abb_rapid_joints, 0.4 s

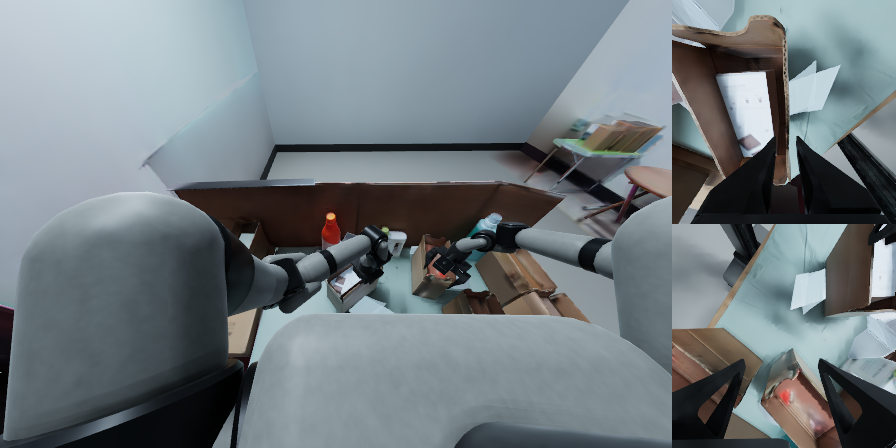R joints -34 62 -54 -80 -17 -36 -61, 386 -295 271, -23 29 -93, 81 59 -1, 89. L joints -20 0 -55 -76 25 83 7, 402 -48 211, 0 1 -100, -80 -60 -1, 25. Torso joints 680. Base. Camera 64 59 863, 69 0 -72, 1 -100 1
T_ROB_R: MoveAbsJ [-33.7,62.3,-54.1,-79.6,-17.4,-36.1,-61.1], vmax, fine, tool0;
T_ROB_R: g_MoveTo 89.2;
T_ROB_L: MoveAbsJ [-19.7,-0.3,-54.8,-76.1,25.4,82.8,7.1], vmax, fine, tool0;
T_ROB_L: g_MoveTo 24.5;
Set_torso [680.0];
Set_base [0.0,0.0,0.0];

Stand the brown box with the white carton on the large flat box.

T_ROB_R: g_MoveTo 89.6;
T_ROB_L: MoveAbsJ [-19.9,-3.3,-56.7,-65.0,20.9,75.0,2.7], vmax, fine, tool0;
T_ROB_L: g_MoveTo 26.3;
